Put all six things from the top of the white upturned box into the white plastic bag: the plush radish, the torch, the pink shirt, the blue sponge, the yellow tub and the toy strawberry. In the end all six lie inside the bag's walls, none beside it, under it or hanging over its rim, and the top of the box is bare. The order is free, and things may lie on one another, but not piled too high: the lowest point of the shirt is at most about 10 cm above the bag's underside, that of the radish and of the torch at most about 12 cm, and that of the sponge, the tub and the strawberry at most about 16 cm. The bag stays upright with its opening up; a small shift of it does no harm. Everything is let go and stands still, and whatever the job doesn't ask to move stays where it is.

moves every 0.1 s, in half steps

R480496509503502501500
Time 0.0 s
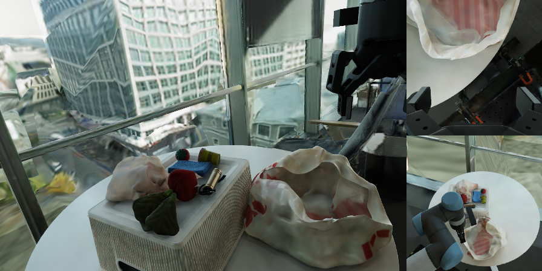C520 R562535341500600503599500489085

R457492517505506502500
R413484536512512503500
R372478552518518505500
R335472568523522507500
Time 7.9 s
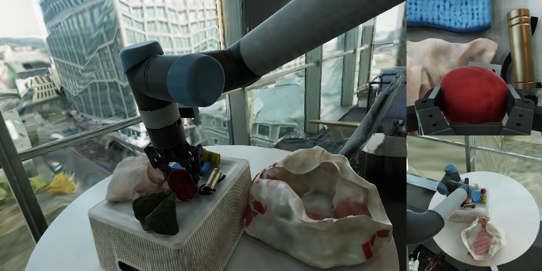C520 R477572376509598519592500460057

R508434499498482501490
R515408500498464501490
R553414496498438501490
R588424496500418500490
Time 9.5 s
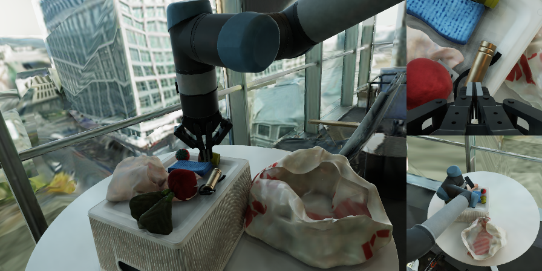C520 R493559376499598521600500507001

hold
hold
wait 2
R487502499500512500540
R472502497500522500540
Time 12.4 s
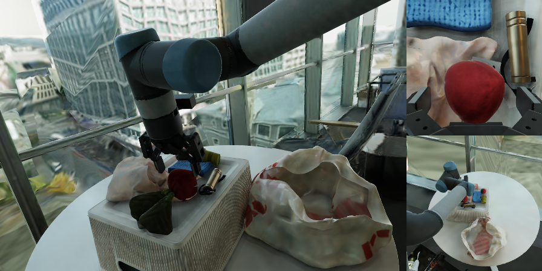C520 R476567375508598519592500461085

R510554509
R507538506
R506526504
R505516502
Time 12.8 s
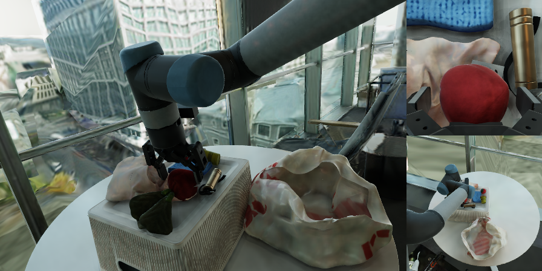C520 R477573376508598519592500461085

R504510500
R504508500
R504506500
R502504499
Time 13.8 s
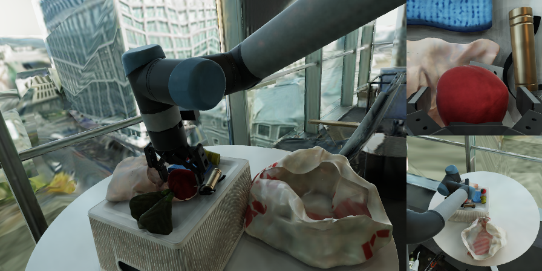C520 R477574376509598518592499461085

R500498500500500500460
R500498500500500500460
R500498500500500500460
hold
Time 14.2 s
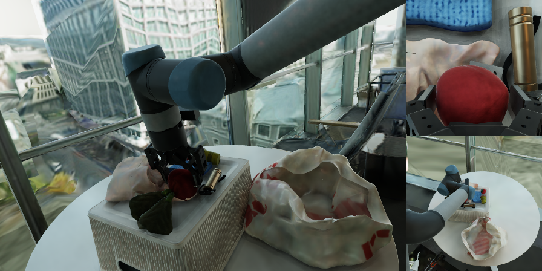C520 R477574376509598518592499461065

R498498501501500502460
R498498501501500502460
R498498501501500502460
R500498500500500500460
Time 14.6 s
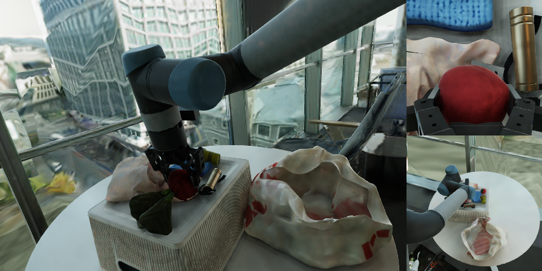C520 R477574376508598518592500461058

hold
hold
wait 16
R500482500
R500464500
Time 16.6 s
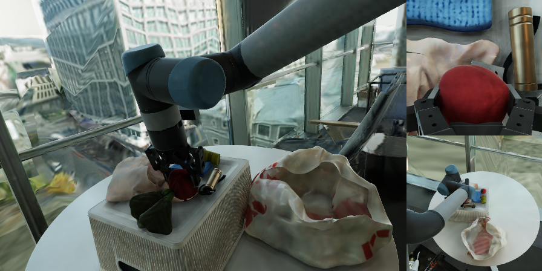C520 R477574376509598518592499461058

R503444501500494500490
R504428500500486500490
R523422499500462500490
R540418498500440500490
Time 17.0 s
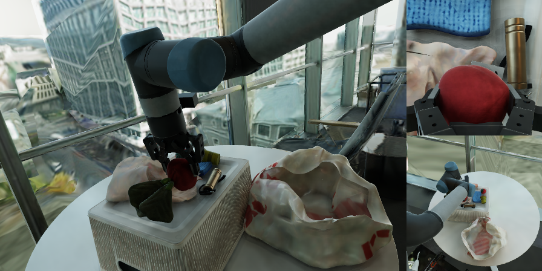C520 R478566376507598519594499467058

R588436496500418500490
R630456493500402500490
R664478490500392500490
R682494488500386500490
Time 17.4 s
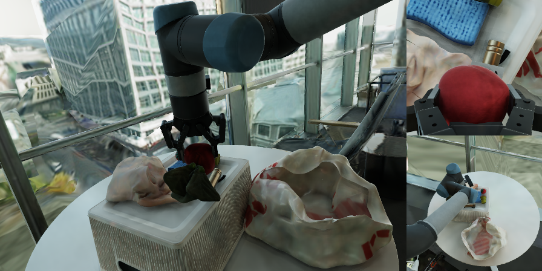C520 R489559376501598520600500498058

R691504486500384500490
R694510485500382500490
R695514482500382500490
R695516482500382500490
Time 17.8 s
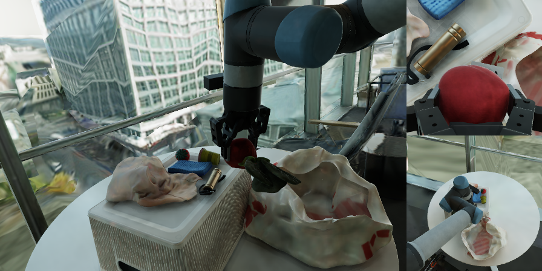C520 R514559375490598518586500550058

R684526483501384502490
R676534482501388502490
R650542484498402501490
R629548485498414501490
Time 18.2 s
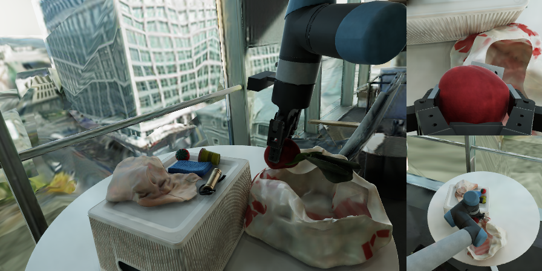C520 R536562374483598512555500584058

R597544488498434501490
R574540489498450501490
R546530491498468501490
R527522492498480501490
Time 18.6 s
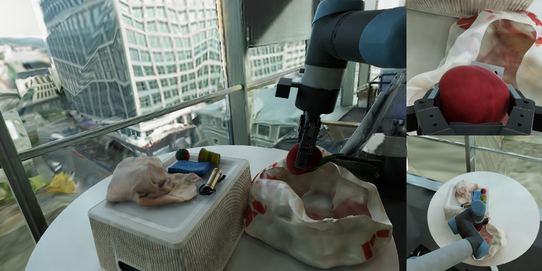C520 R545566373481598507534500594058

R515514494498490501490
R508510494
R504508494
R502508495
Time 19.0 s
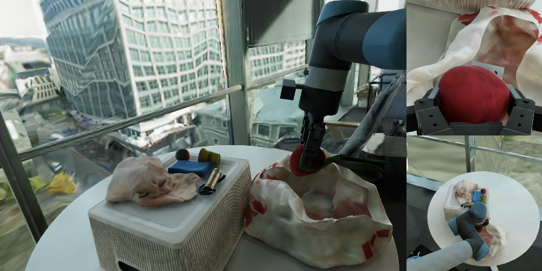C520 R547567373480598507531500595058

R500506496
R500504496
hold
hold
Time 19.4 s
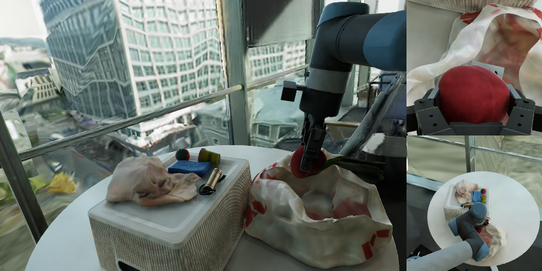C520 R547567372480598506531500595058

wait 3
R497518503
R496538506500502500490
R492580508
R488616507
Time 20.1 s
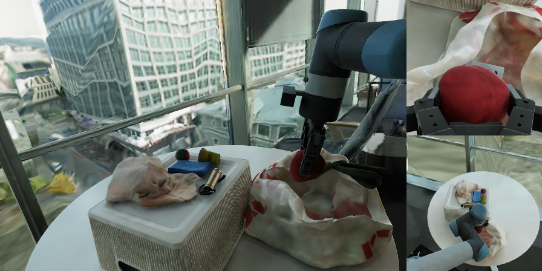C520 R547570373480598506531501595058

R484644507
R481662506
R483656505
R484646503
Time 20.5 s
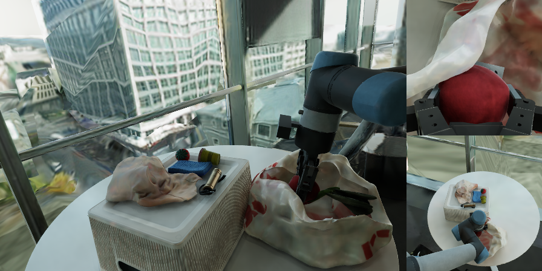C520 R544589374480598506532501595058

R486630502
R486618502
R489596500
R492578501
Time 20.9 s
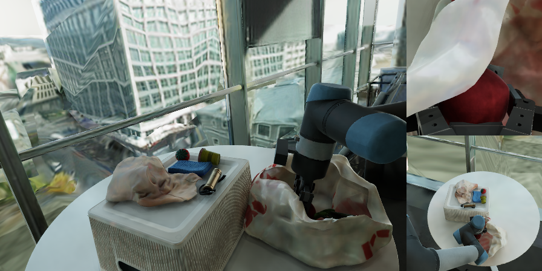C520 R543603374480598506532501595058

R494552501
R496534500
R497520499
R497510499
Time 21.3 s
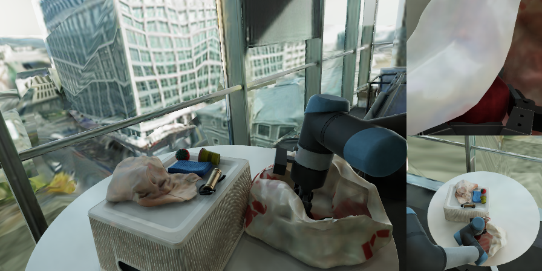C520 R542608374480598506532501595058

R500506500
R500504500
hold
R500500500500500500524
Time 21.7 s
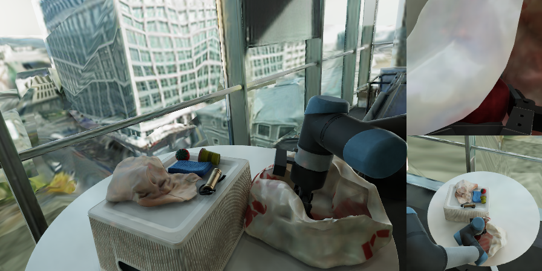C520 R542608374480598506532501595058

R500496500500500500524
R500496500500500500524
R500496500500500500524
R500496500500500500521
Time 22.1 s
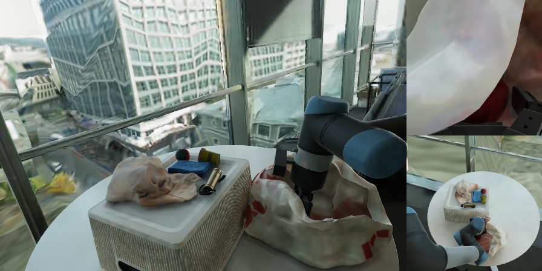C520 R542609374480598506532501595079

R500496500502500499506
R500496500
hold
hold
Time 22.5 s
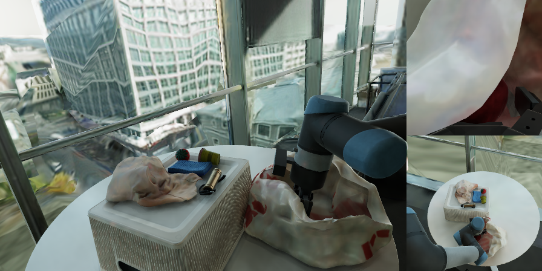C520 R542608374480598506532500595082

R504478498
R508458499
R517414495
R527374492
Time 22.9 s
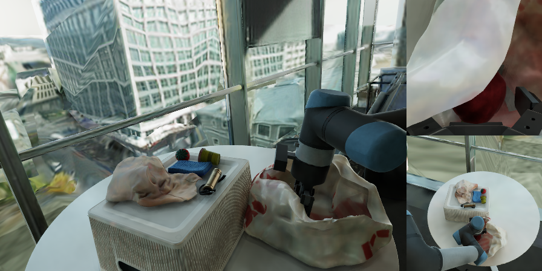C520 R543603374481598507532500595082

R535336491497526497500
R540310491495552493500
R532308493493578488500
R522312495492598486500
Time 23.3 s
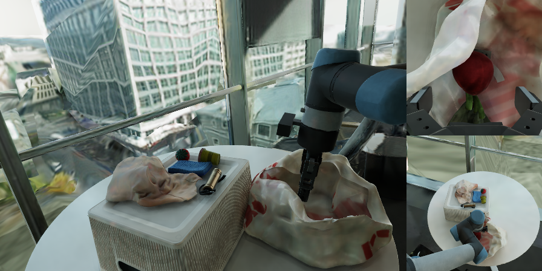C520 R547583373484598508548501588082

R482340504491608484500
R447366512490614482500
R393406525490614482500
R350436537490616482500
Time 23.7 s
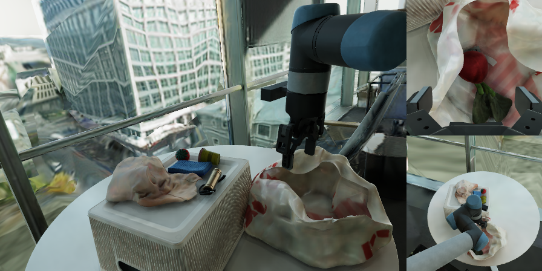C520 R542566374495600508582499557082

R319464544490616482500
R299484549492616482500
R294498549492612482500
R298506547492608482500
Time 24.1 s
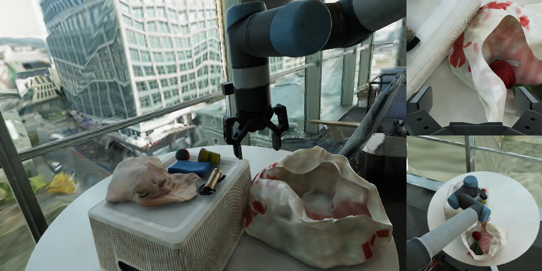C520 R520563379506600504599494513082

R320516542491596484500
R343522536492584486500
R379524527493564490500
R408524520494548492500
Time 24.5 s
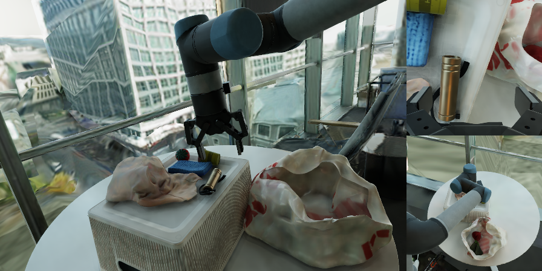C520 R501564384512599498597488478082

R440518513498532495500
R465514509498518496500
R481510506499510498500
R491508504
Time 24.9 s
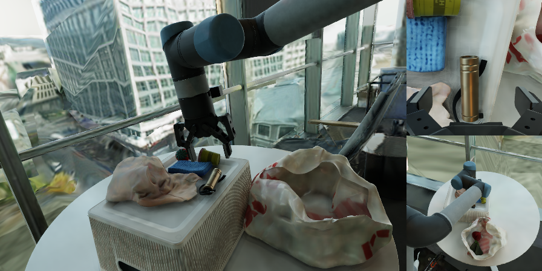C520 R495565385513599496594486468082

R495506502
R496506502
R498504501
hold
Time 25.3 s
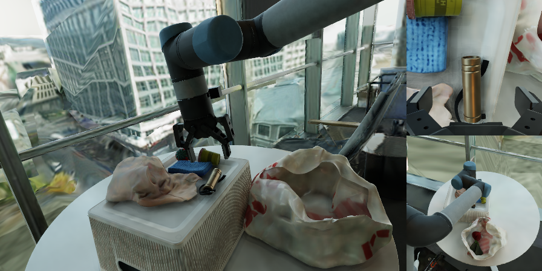C520 R495566385513599496593486467082

hold
hold
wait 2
R502516499500498500460
R504532498500498500460
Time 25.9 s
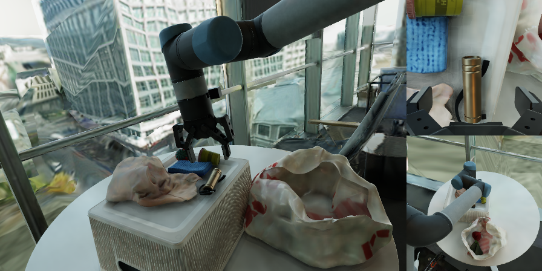C520 R495566385513599495594486467082

R507552497500496500460
R509566496
R509566496499496498470
R510560498499496498485
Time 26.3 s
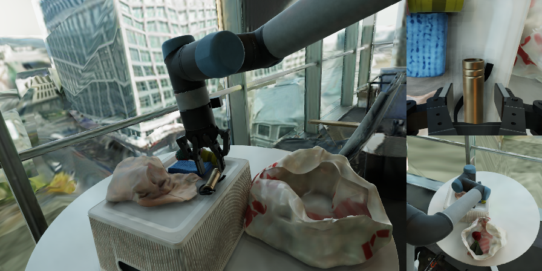C520 R495572385513599496594486469042

R508542499
R508528499
R506518499
R506510499
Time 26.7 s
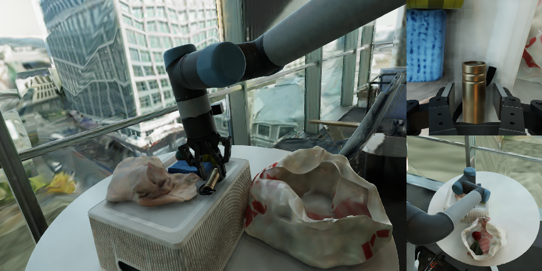C520 R495576384514599496594486470039

R504508500
R504506500
R504504500
R503504501
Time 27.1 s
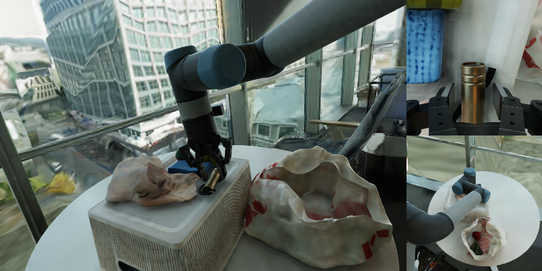C520 R496577384514599496594486470039

hold
hold
hold
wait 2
R500498500501500502461
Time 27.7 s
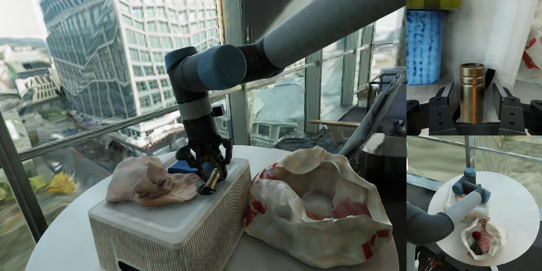C520 R496577384514599496594485470039

R500498500501500502461
R500498500500500500461
hold
R499496498500500500474
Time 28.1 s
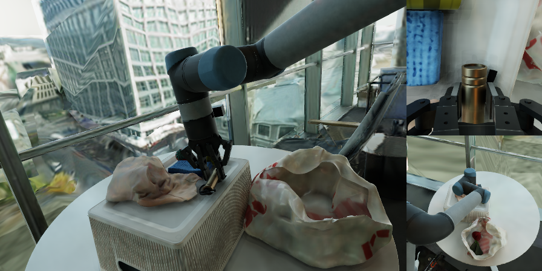C520 R496578384514599496594485470024

R499496498500500500476
R499496498500500500476
R500496500500500500476
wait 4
R498478501
R498458501
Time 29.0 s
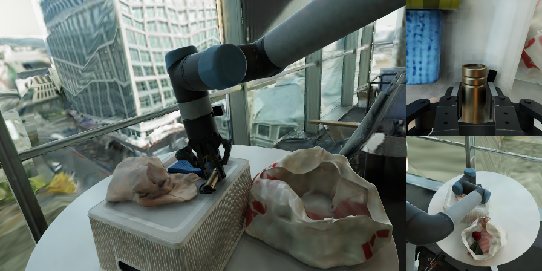C520 R496577384514599495594485470024

R506424499499482503490
R513394499498462505490
R553400496497436508490
R591412493495416509490
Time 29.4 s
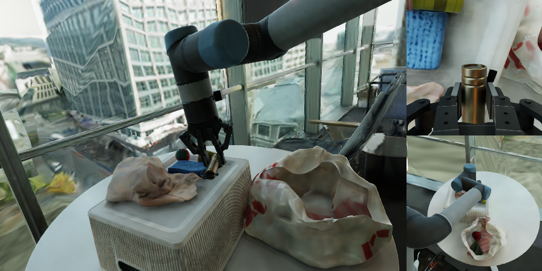C520 R498566384513599497598487483024

R635446489496402511490
R668476485495394509490
R689500483496388511490
R700514482496386511490
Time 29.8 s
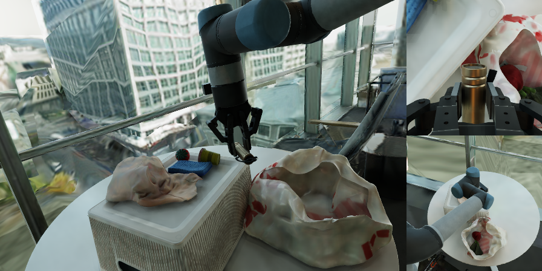C520 R516561383509600499596491525024

R703522481496386511490
R705524480496386511490
R696532480495390509490
R687538479495394509490
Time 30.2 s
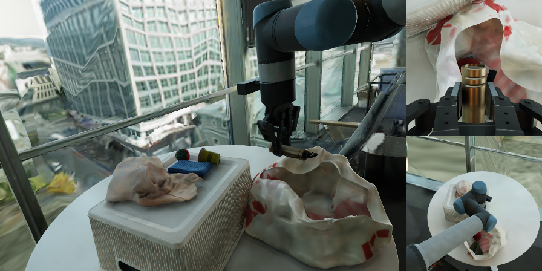C520 R541563382504600501574496567024

R662542481495406509490
R639544483494418507490
R605540487496438506490
R580536489497452503490
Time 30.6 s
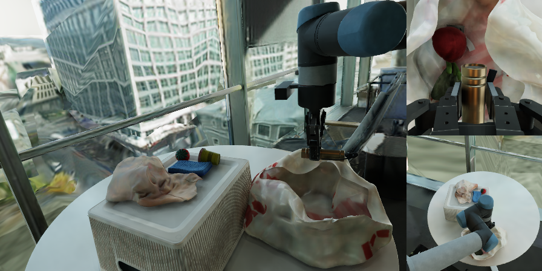C520 R558567380501600500547499588024

R551526491499470503490
R530520493499482503490
R515514495498490501490
R509510496
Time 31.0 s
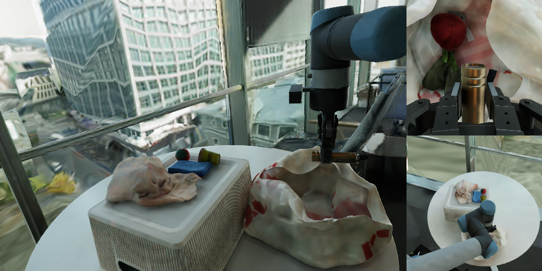C520 R562569379500600500538500593024

R505508498
R503506497
R503506497
R501506497
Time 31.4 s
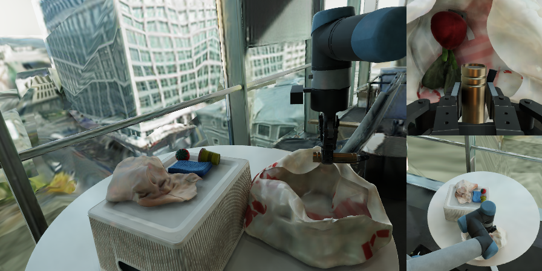C520 R563569379500600500537500593024

R499504498
hold
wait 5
R501520502
R502540504500496500490
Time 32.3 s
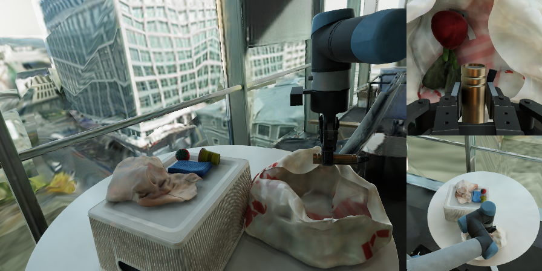C520 R563571379500600499537501593024

R502582504
R503618503
R503648501
R503666501
